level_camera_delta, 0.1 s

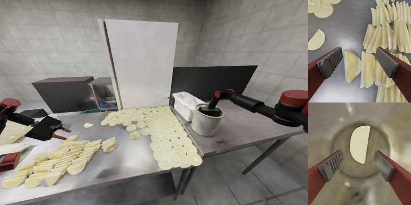R 425 522 562, 2 99 16, 99 0 -10, 56. L -620 504 414, 54 82 21, 32 3 -95, 59. Base. Camera 583, 0 50 87, 100 0 0

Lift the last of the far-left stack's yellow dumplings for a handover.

R503456496500500499501 L500500500500500500499 B500500500
